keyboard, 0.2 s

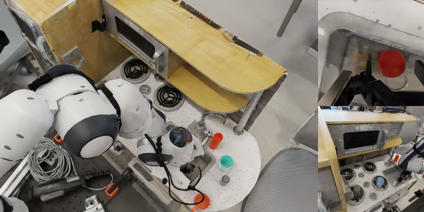R 67 1189 363, 0 100 0, -90 0 43, 67. Camera 1149, 0 88 48, 100 0 0

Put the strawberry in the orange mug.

-
